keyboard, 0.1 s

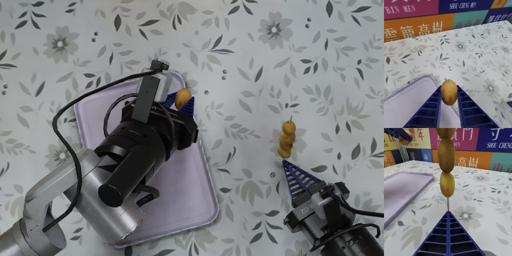R 169 1095 221, -52 19 83, 85 0 53, 2. L -14 993 314, 41 58 70, 91 -18 -38, 26. Camera 1151, 0 97 26, 100 0 0

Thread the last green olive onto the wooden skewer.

R> x2 L> d9 r11 s1 i3 e1 l2 x6
